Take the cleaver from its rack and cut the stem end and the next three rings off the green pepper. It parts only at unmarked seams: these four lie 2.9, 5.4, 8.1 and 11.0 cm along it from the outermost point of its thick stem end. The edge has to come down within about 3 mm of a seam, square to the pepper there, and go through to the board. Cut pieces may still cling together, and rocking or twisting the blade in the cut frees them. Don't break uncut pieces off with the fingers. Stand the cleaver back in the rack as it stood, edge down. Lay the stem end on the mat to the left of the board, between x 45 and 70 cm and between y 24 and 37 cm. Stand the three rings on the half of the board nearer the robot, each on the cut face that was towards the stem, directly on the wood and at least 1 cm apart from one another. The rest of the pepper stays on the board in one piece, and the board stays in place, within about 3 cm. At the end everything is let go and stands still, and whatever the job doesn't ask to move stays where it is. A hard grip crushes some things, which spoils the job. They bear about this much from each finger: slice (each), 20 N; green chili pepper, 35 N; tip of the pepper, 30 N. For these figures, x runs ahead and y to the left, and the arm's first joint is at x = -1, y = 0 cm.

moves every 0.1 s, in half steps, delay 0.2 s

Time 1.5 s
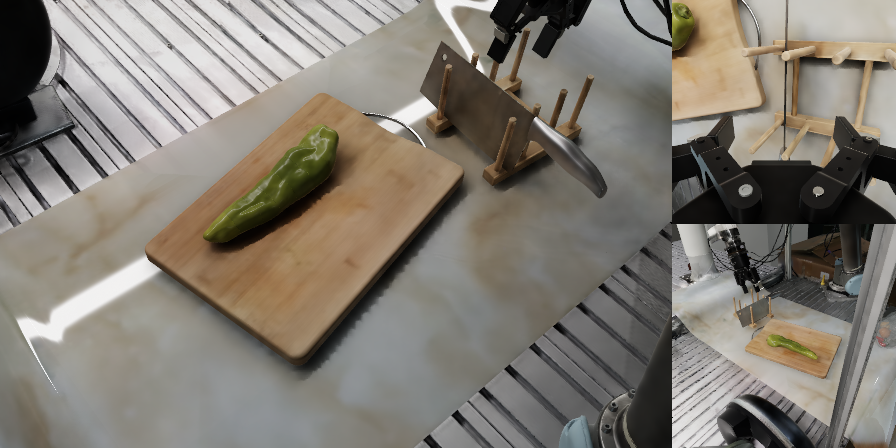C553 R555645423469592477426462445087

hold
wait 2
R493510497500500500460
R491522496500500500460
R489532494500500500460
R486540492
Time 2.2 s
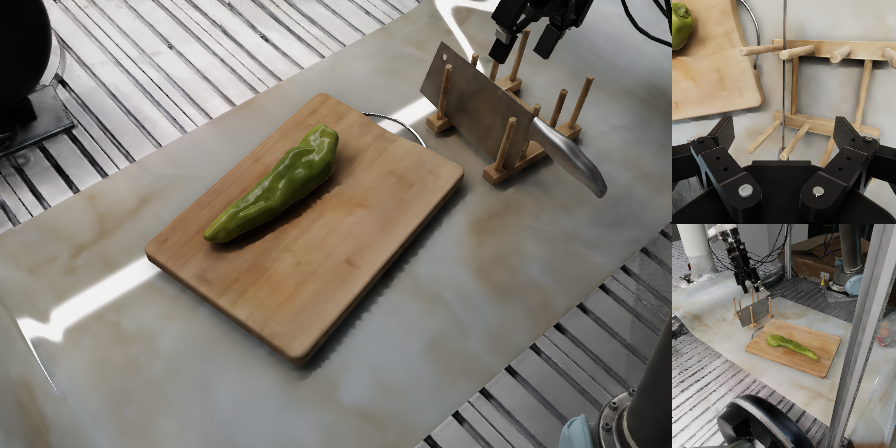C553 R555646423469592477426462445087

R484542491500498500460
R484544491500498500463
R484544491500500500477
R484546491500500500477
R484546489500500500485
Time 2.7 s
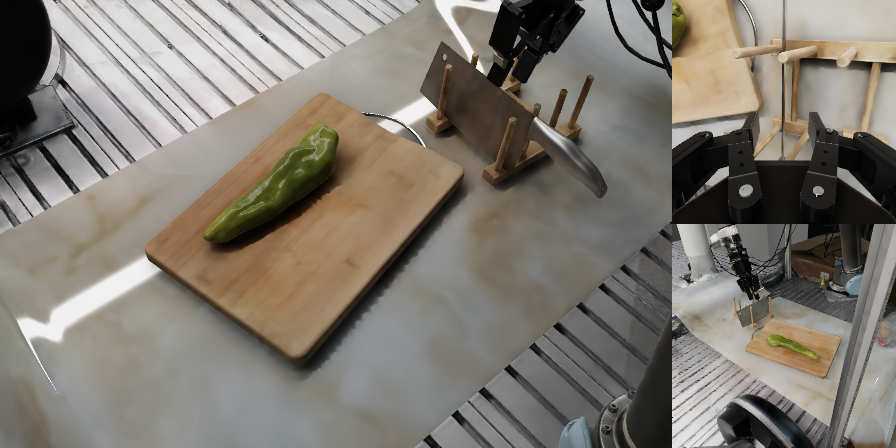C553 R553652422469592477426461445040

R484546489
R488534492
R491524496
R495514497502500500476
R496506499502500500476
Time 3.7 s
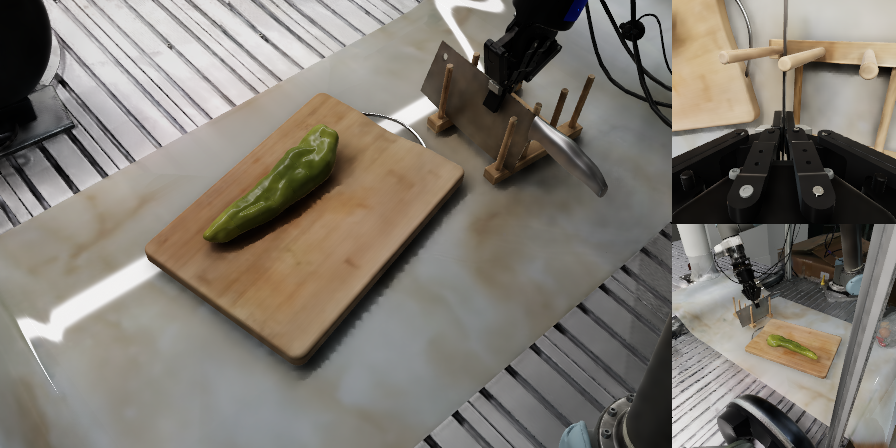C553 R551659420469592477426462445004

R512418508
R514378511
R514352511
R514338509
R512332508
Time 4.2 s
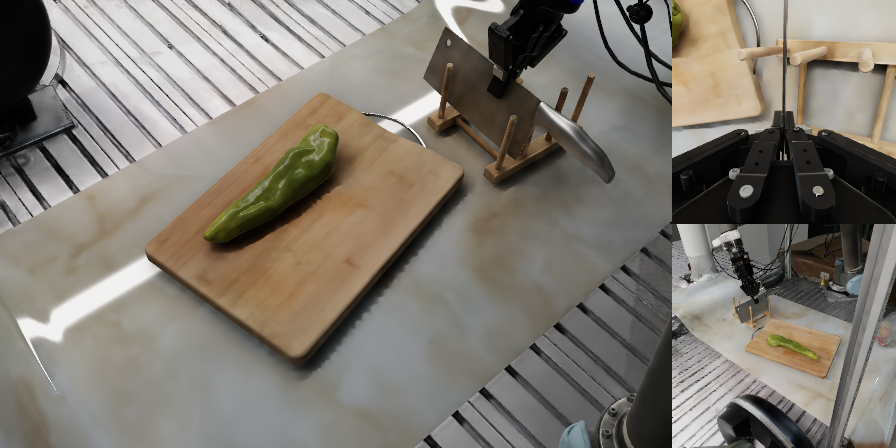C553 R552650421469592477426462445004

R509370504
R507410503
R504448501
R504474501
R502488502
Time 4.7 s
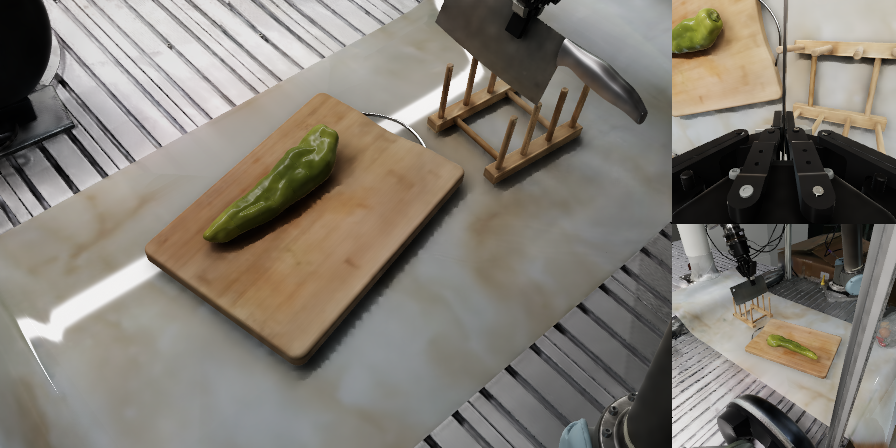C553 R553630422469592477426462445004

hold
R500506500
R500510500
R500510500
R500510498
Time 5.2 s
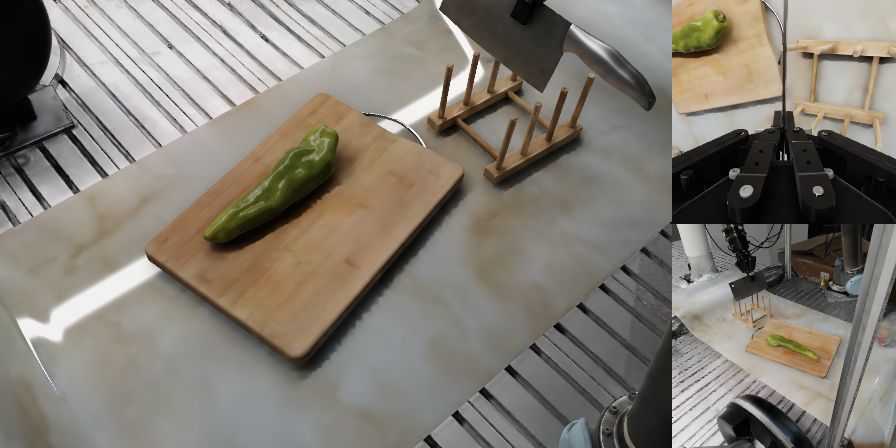C553 R553627422469592477426462445004

R500508498
R500504498
hold
hold
hold
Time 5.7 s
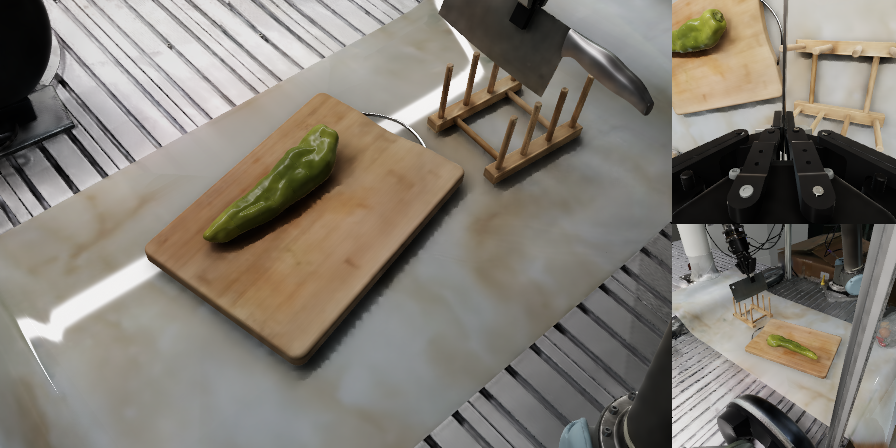C553 R553629422469592477426462445004

hold
R486504501502496498497
R447518498506486491497
R393540492513472481497
R330560484521460473497
R276576468528448468497
R311564472523458473497
R288564458530454474497
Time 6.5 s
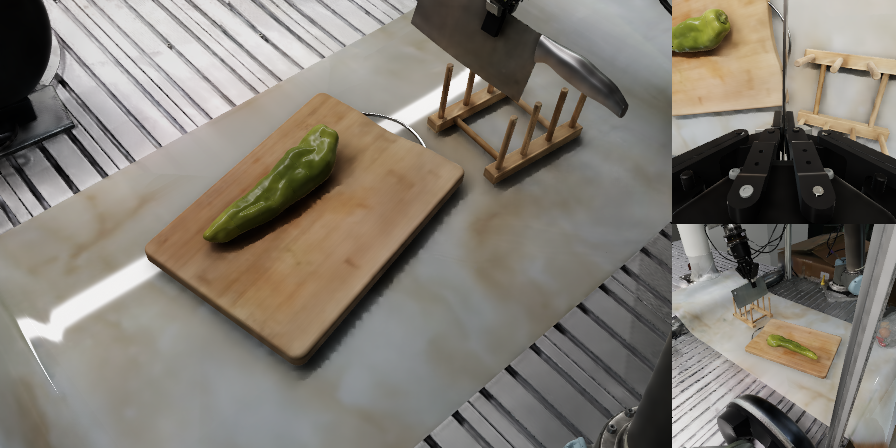C553 R539633421480596480431471434004

R281560445532456475497
R284554436533458479497
R315544440529464484497
R371530456520476490497
R421520471513486493497
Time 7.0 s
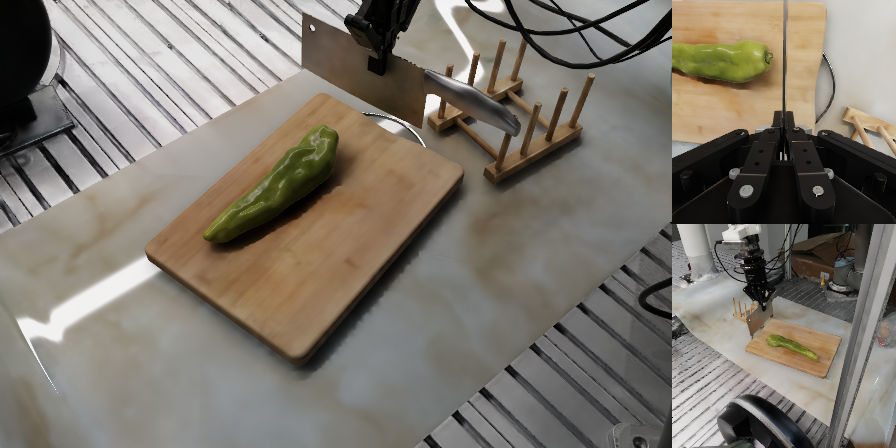C553 R507642414496600492446491416004

R458512484506492497497
R480508492
R489506496
R496506499
R498504500
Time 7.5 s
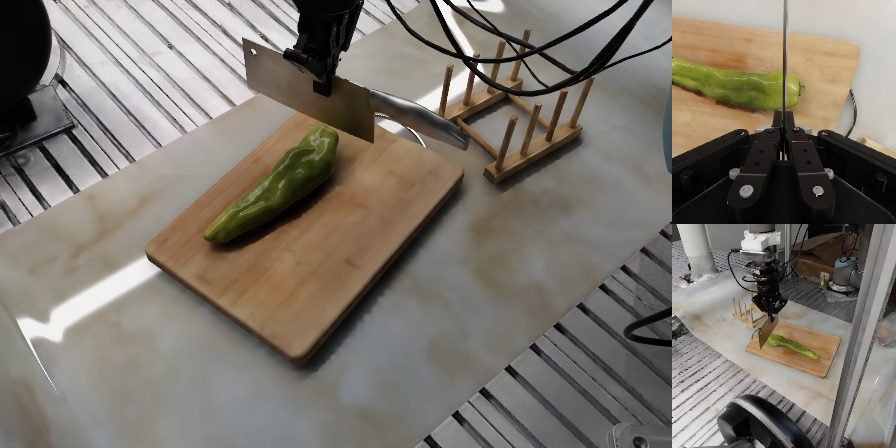C553 R498644410498600497451497413004

hold
hold
hold
hold
hold
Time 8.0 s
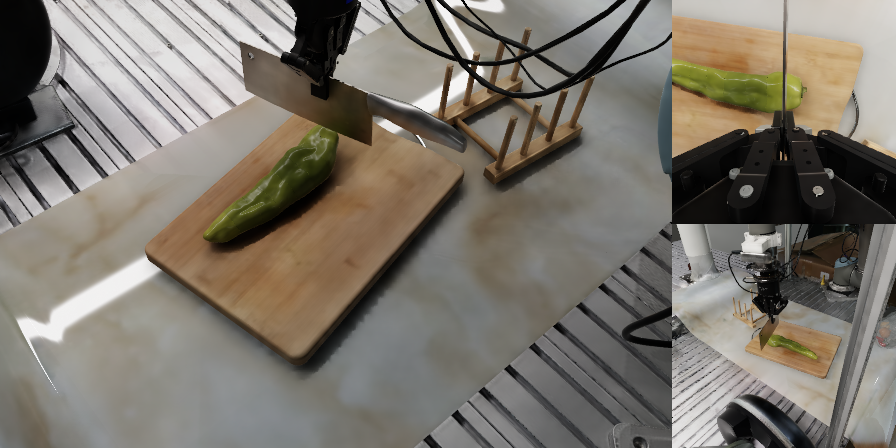C553 R497645410499600497451497413004

R500510502
R500520500
R500520500
R500528498
R500530498
R500524498
R502524498
R502524498
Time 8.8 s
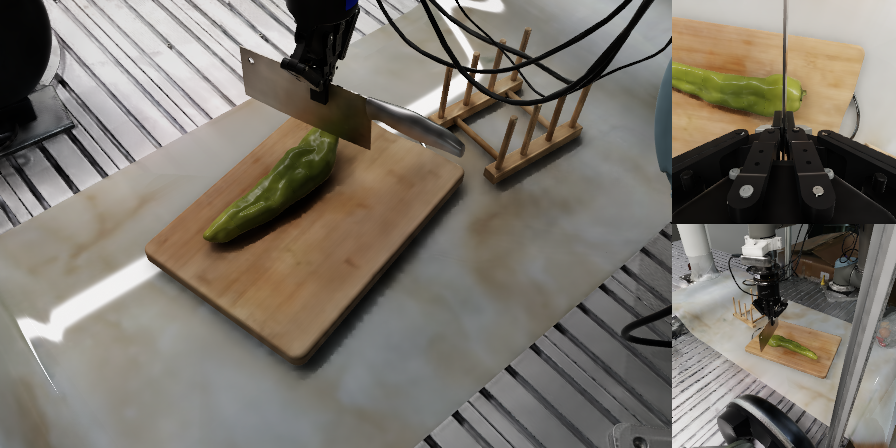C553 R497648410499600498451497413004

R502524498
R502526498
R502520498
R502520498
R502520498
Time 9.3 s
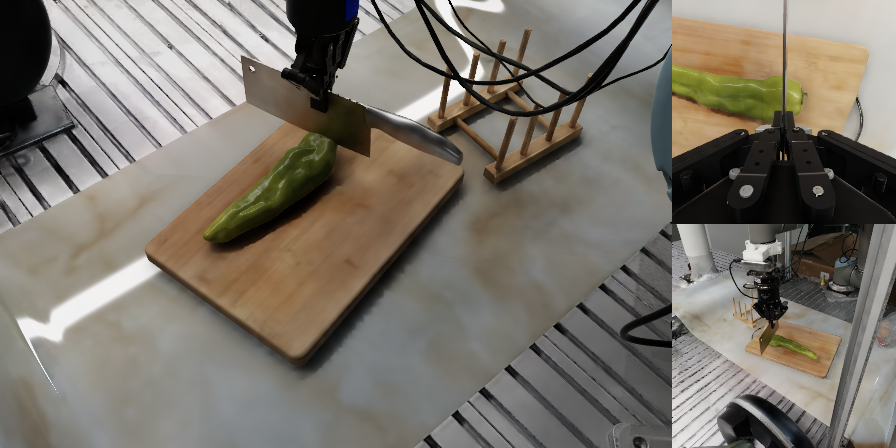C553 R497651410499600498451497413004

R502518498
R502518500
R502518498
R502520498
R502518498
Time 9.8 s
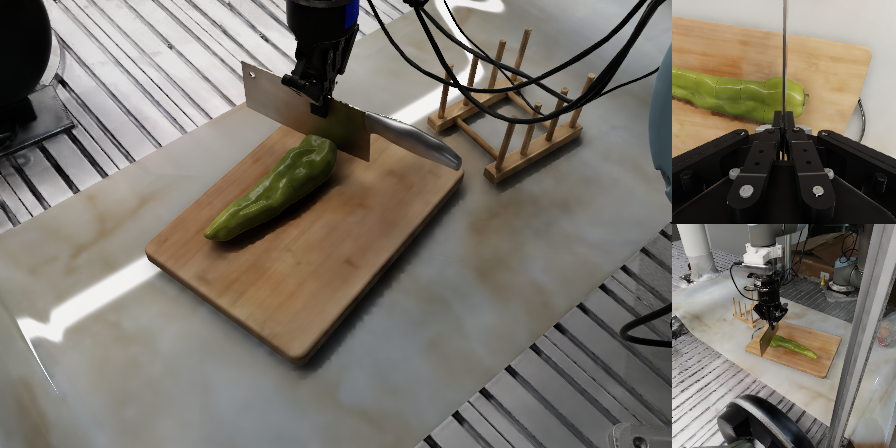C553 R497653410498600498451497413004

R502516498
R502514498
R502514498
R502512498
R502512498
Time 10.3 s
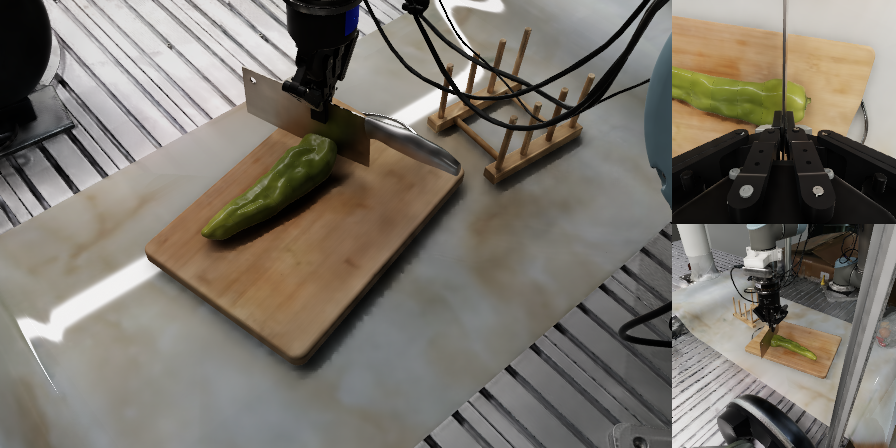C553 R497655410499600498451497413004

R502512498
R502512498
R500512498
R500510498
R502510498
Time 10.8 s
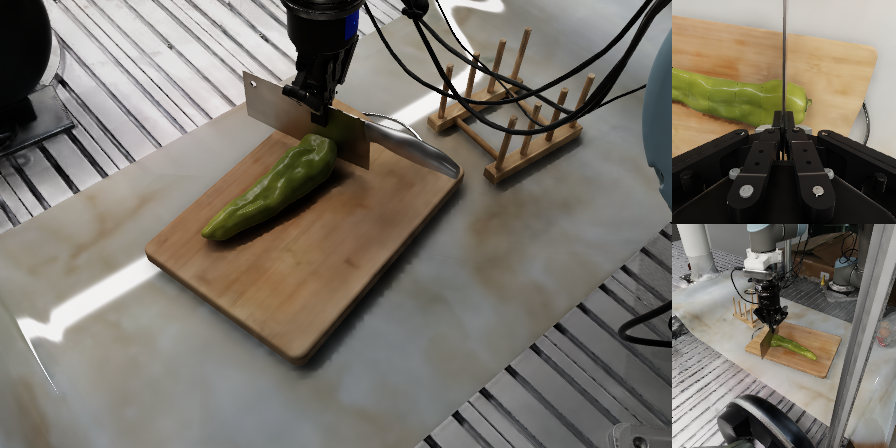C553 R497656410499600498451497413004

R502510498
R502510498
R502510498
R502508498
R502508498
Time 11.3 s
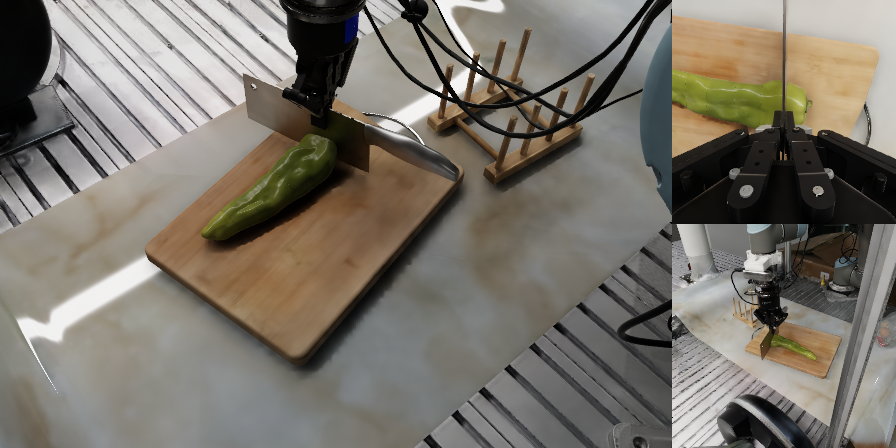C553 R497657410499600498451497413004

R502506498
R502504498
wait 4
R502500500494500501497
R502494502491500504497
R505496507478500510497
R509498513467500517497
R510500518458500523497
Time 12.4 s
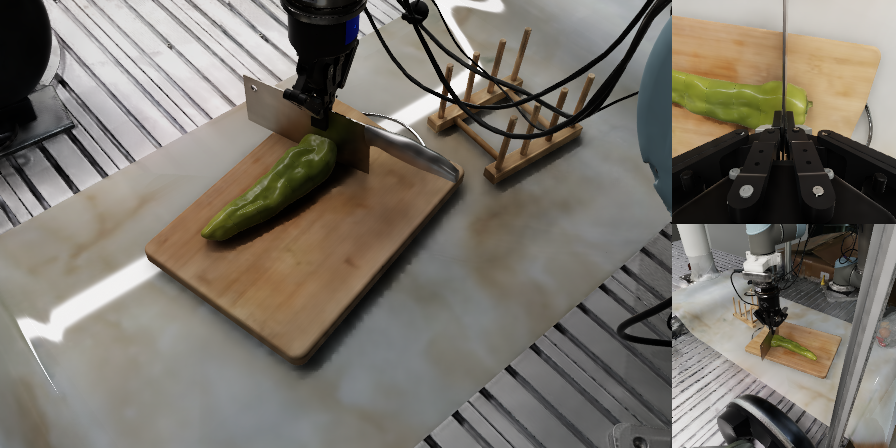C553 R498658410498600495451495413004

R512500522452500528497
R513500524471500516497
R515498526493500505497
R515496526513500493497
R516496528528500484497
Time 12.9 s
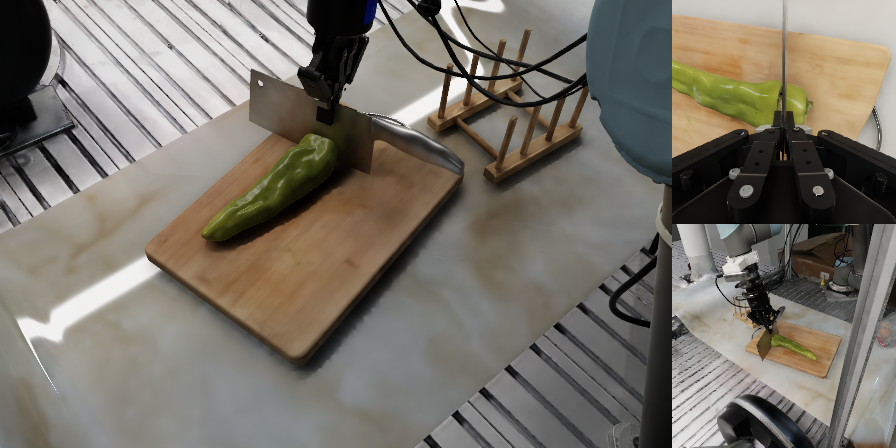C553 R499658413488596476453473416004

R516494528535500481497
R515494526539500478497
R510494518531500484496
R507494513522500488496
R497474494513500493496
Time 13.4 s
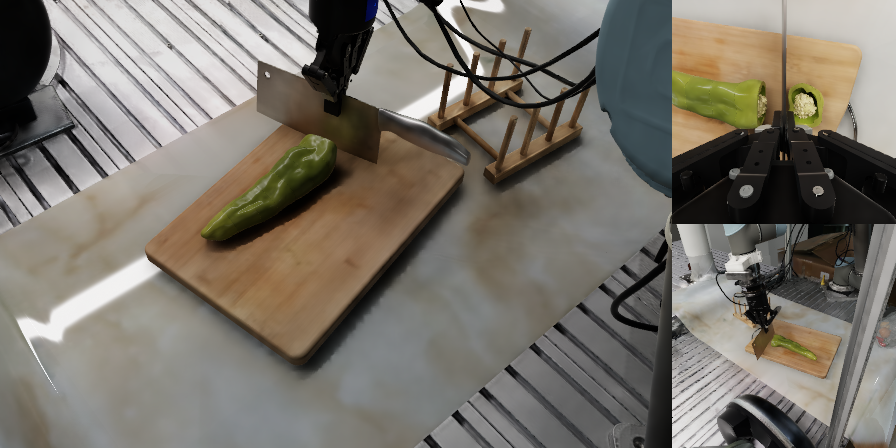C553 R502658417496600491452490413004

R488454478507500497496
R479434463
R475420454
R465412434502510500496
R458408412500520500496
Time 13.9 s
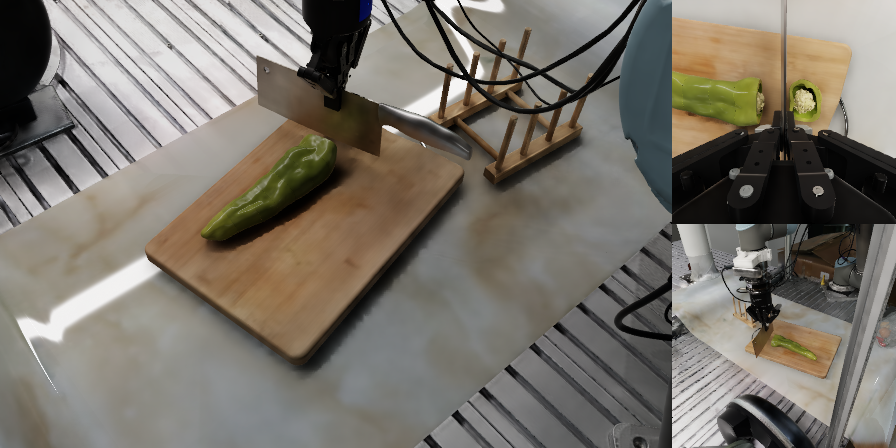C553 R501653415499600496451496413004

R465428425500520500496
R475448444500516500496
R483468467500510502496
R490480482
R494488491
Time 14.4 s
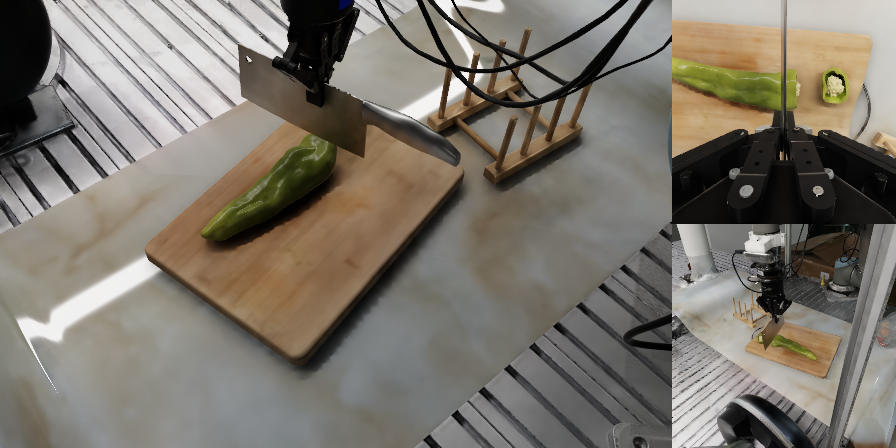C553 R496643405499600496445496417004

R497492494
hold
hold
R502504502
R502504502
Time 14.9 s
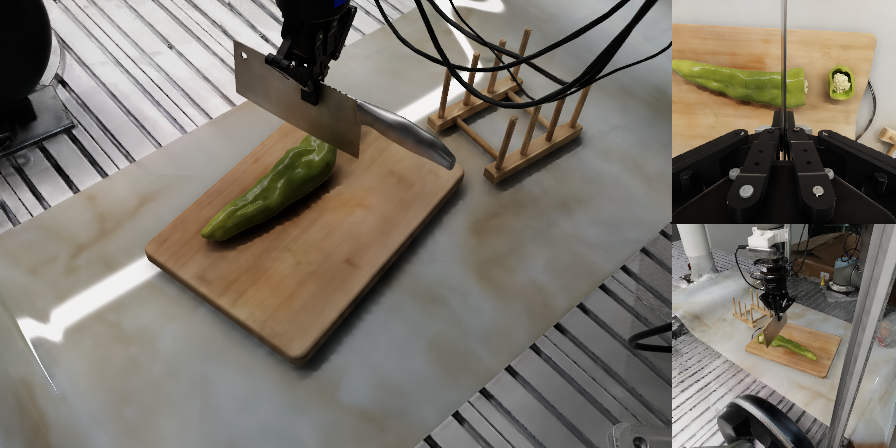C553 R495641404498600497443496418004

R503504504
R501502504
R501502504
hold
hold
hold
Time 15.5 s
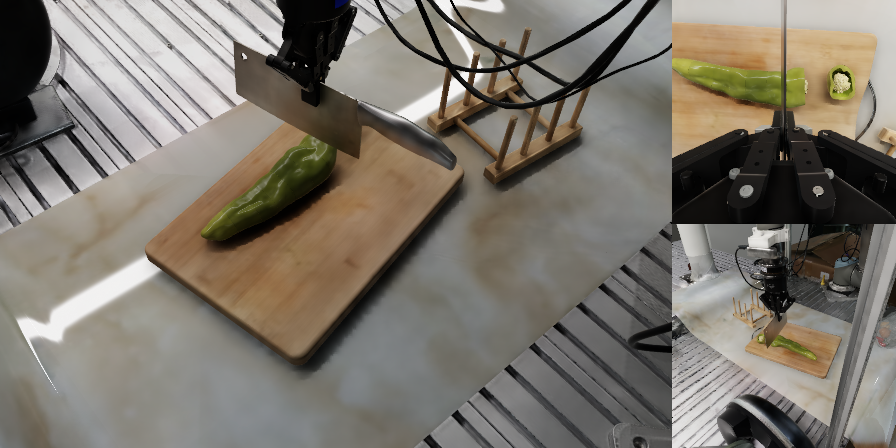C553 R495642404498600497444496417004

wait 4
R500510500504502497496
R502524500507504495496
R502536500511506492496
R502538498510506490496
R502538498509504492496
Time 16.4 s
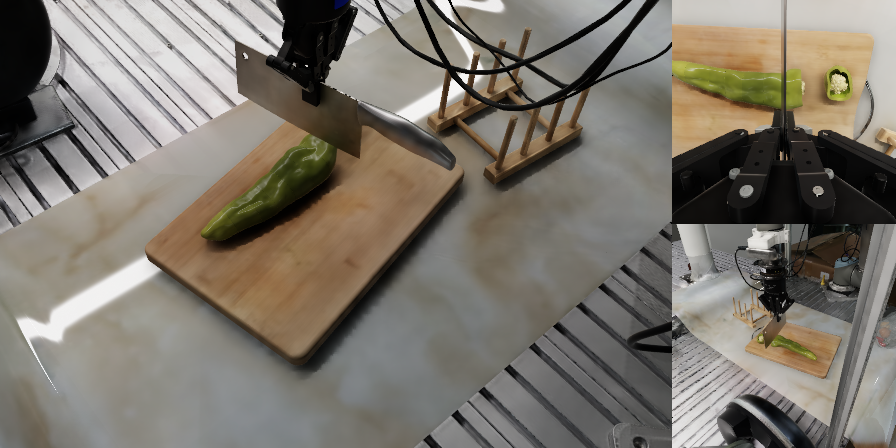C553 R495643405499600498443498418004

R502536498505502495496
R501532496
R499532496
R499530496
R499528496
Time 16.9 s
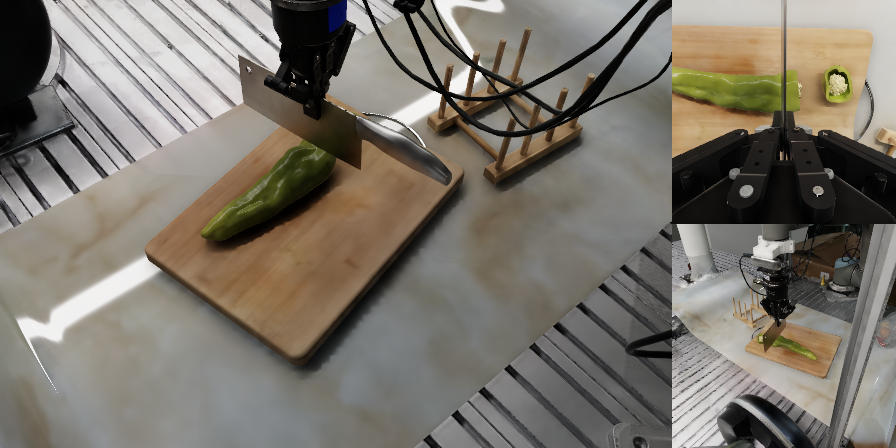C553 R496648405502600502441503419004

R499528496
R499526496
R500532498
R502540498
R502540498
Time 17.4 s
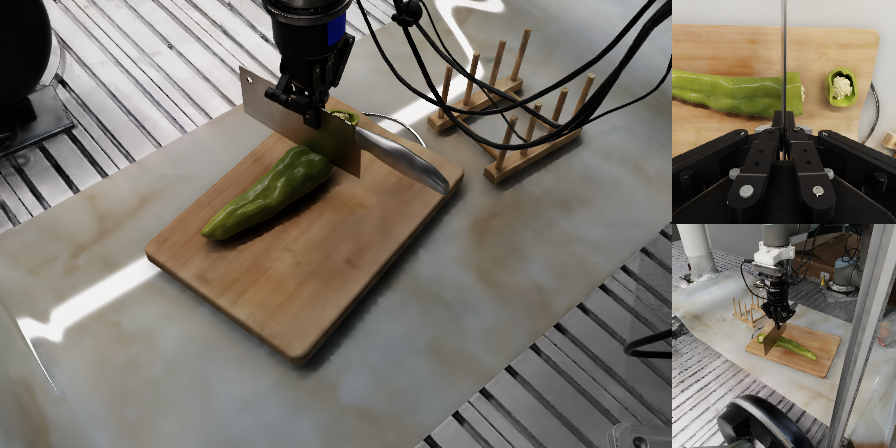C553 R496652405503600502441503419004

R501538496
R501532496
R502522498
R502514498
R502506498496500503497
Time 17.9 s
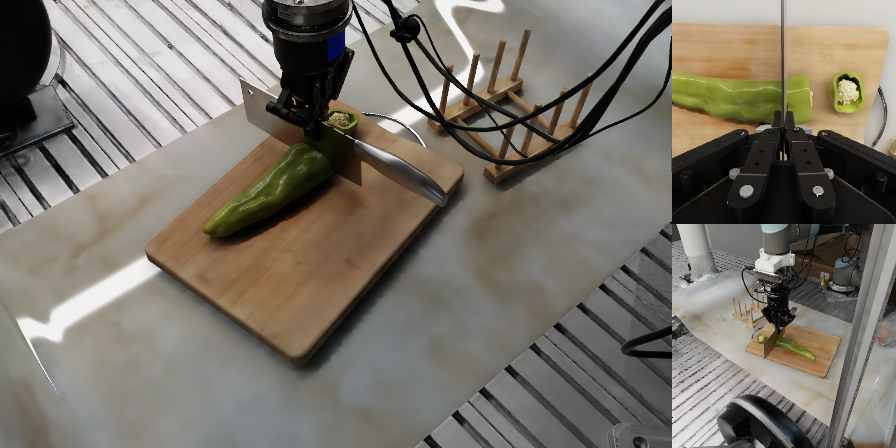C553 R495657405502600502441503419004

R504500499493500505497
R507498505480500514497
R510500510470500522497
R513502516461500528497
R514504520456500533497
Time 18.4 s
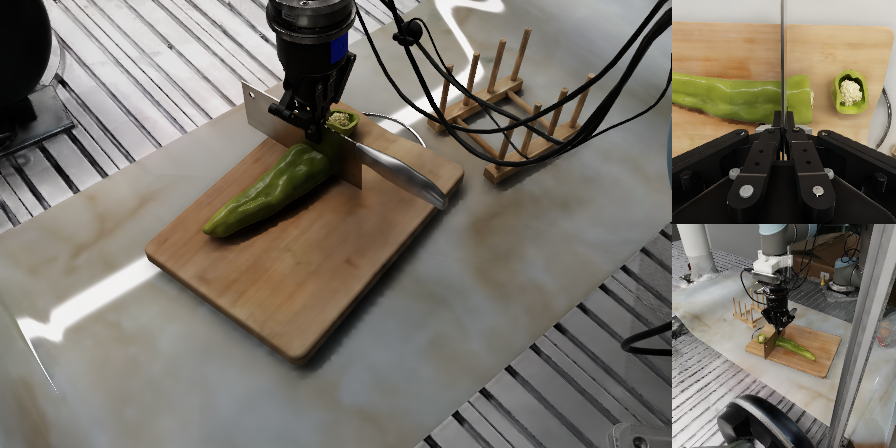C553 R496658405498600495441495419003

R514502522473500519497
R514500522493500505497
R514498520513500491497
R514496520525500481497
R516496519532500475497
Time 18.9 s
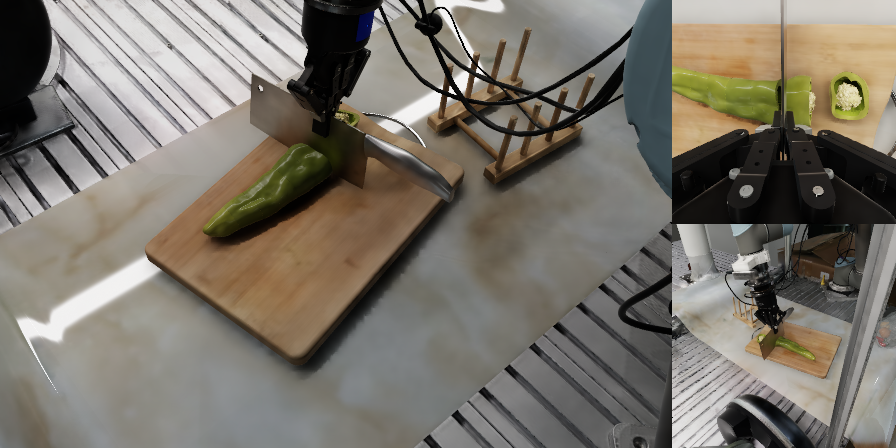C553 R498658408489598484442480421004

R515494515536500475497
R512496512529500480497
R507496507520500486497
R497476493511500492497
R486456480506500497497
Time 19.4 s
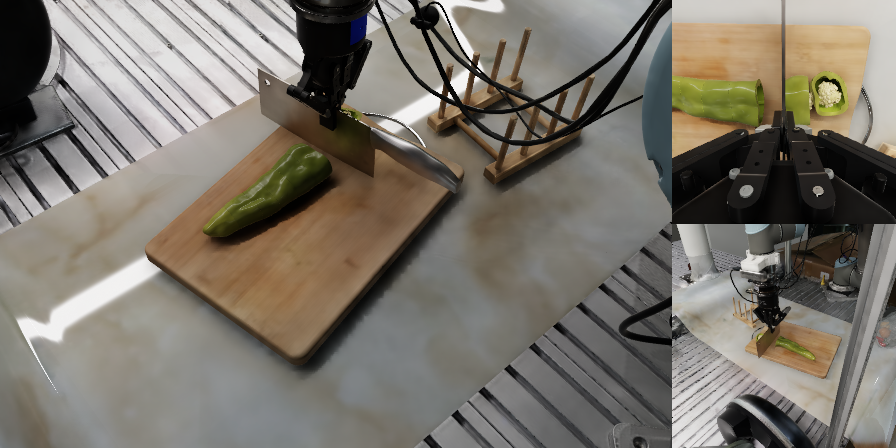C553 R500658411501600499441500419004

R478436470
R472422463
R456414441502506500497
R442408420502514500497
R450428430500512500497
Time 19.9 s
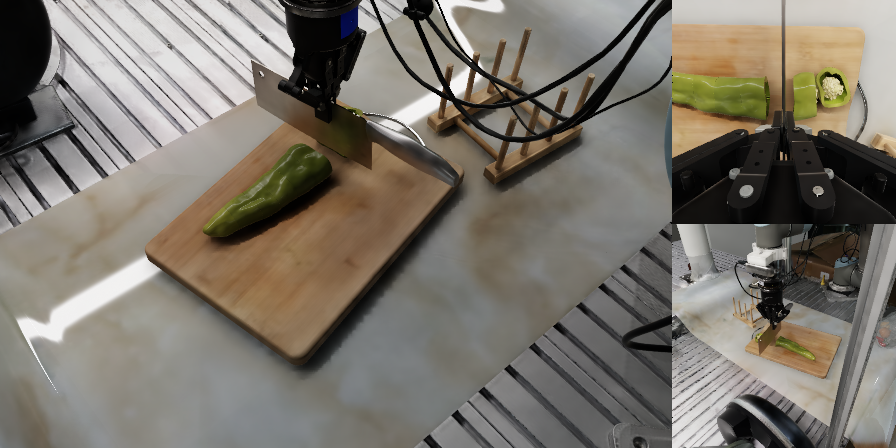C553 R498650408503600501441503420004

R461448446500510500497
R477470468
R488484482
R494490491
R497494494
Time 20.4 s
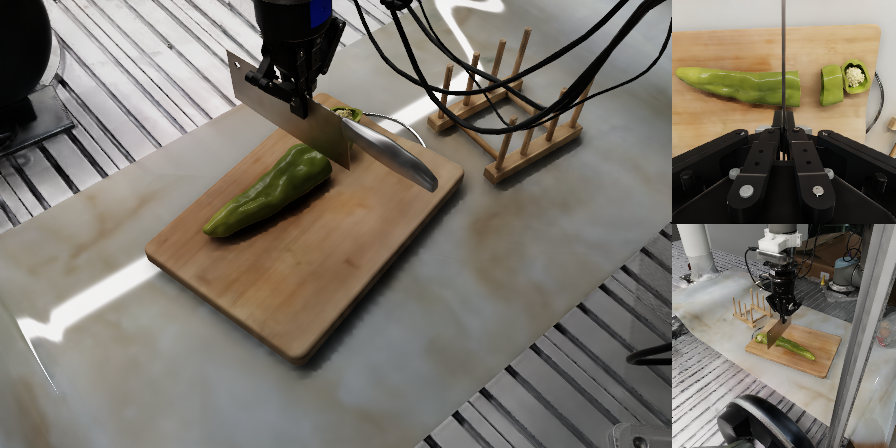C553 R492642400503600501436503423004

R497496496
hold
hold
hold
hold
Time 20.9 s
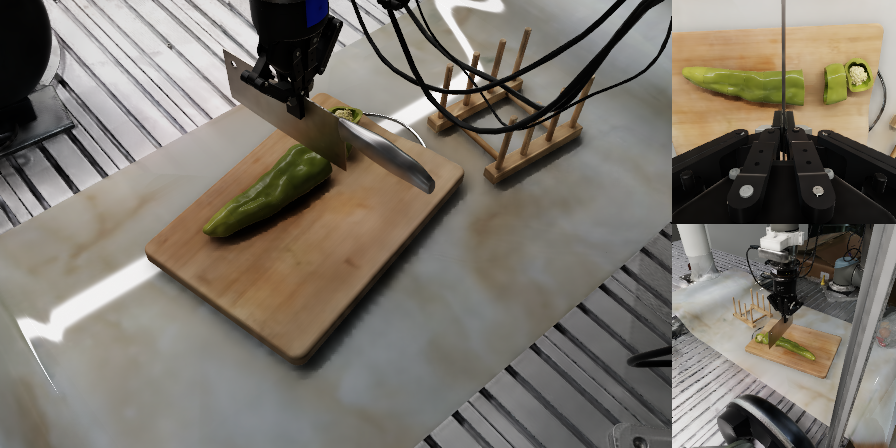C553 R491641399503600501436503423004

hold
R503512504498500502497
R503524506496502503497
R505536507493502505497
R505542507493504505497
R505546505493502505497
R503546504
R502542502
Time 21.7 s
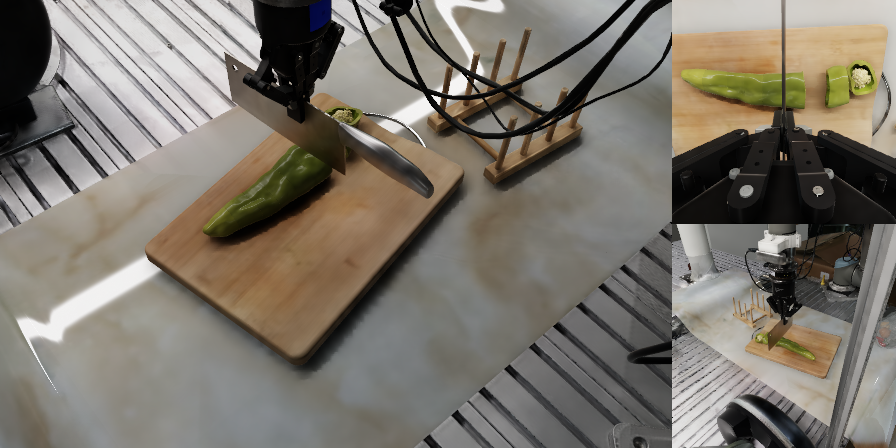C553 R491645400500600499436500423004

R502538502
R502534502
R502532500
R502530500
R502530500
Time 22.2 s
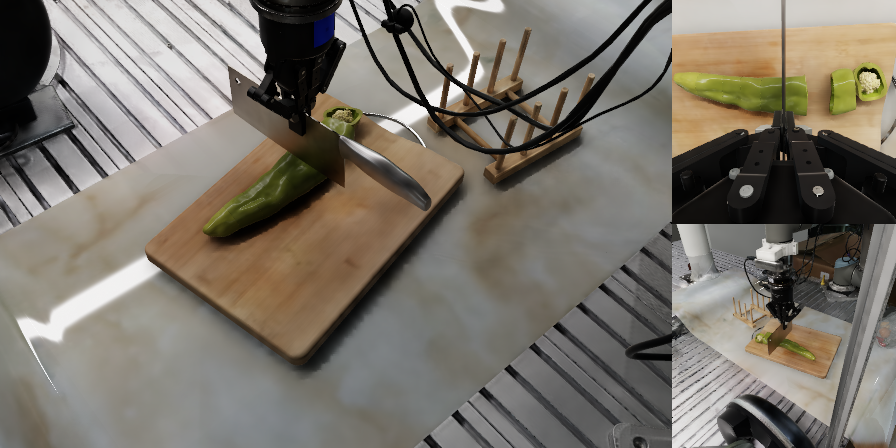C553 R492650400499600498436498423004

R502536500
R502542500
R502544500
R504540499
R502534500
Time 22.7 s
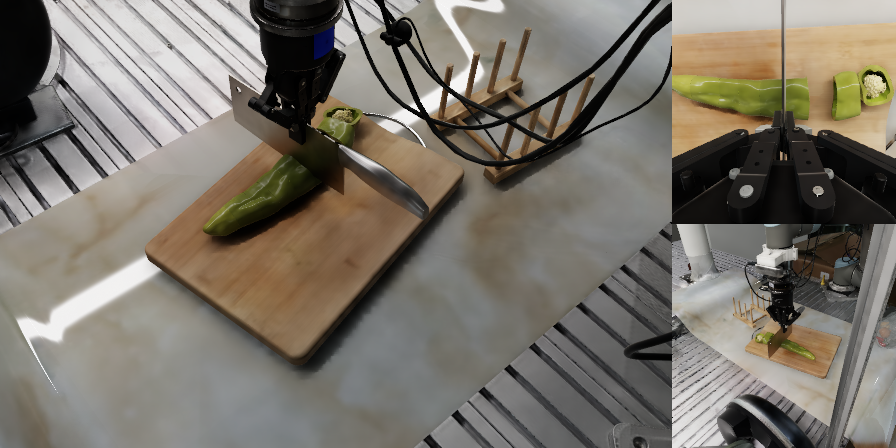C553 R491654400499600498436498423004

R502524500
R502516502
R504508501496502501497
R505502503493502503497
R510502508482500514497
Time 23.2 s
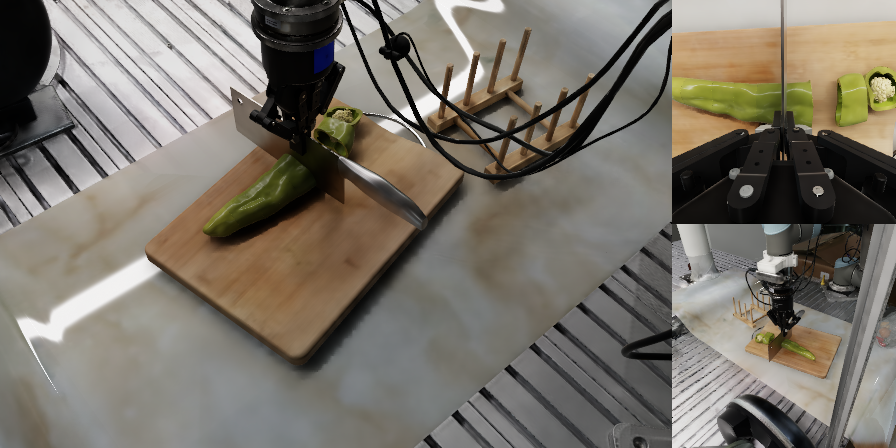C553 R491657400499600498436498423004

R513502514472500522497
R516504517463500530497
R518504521458500535497
R516504517474500521497
R513502514493502505497
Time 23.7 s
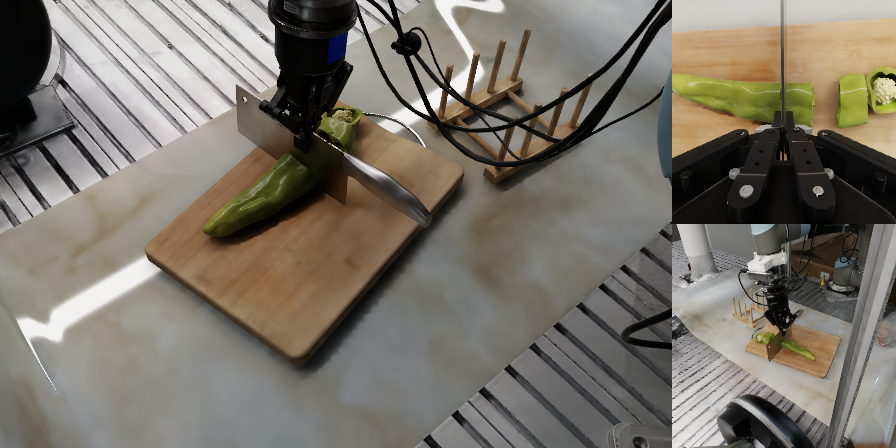C553 R493657401490598486437482425004

R508500511512502489497
R508500509524502479497
R505498507532500473497
R505498505533500471497
R503498504526500479497
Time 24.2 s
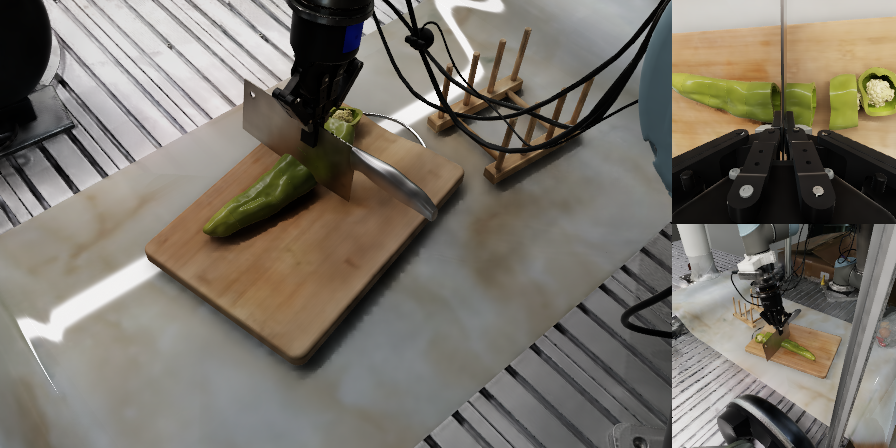C553 R495658403490599487436484425004

R502498502517500484497
R494458491511500492497
R486416482505500495497
R463396454502506498497
R440388432502512500497
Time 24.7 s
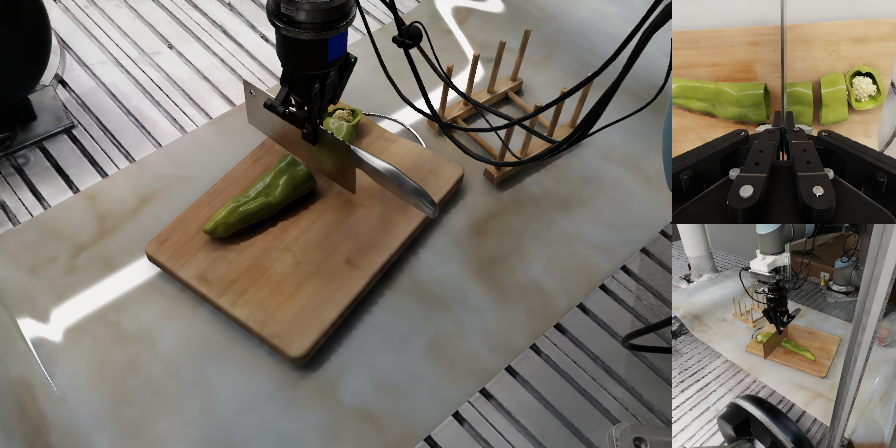C553 R495655403499600497436498424004

R445416437500512500497
R458444453500510500497
R476468470500506500497
R487484484
R495492493
